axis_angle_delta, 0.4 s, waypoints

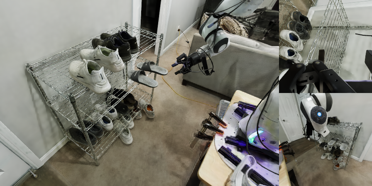R 510 -104 108, 53 70 -48, 38 31 87, 60. Camera 220 673 661, 42 -58 -70, -79 -61 4

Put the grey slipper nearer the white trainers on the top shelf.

position: 3.3 -1.7 -9.2; rotation: 0.17 -0.33 -0.93 29.1; gripper: 6.0
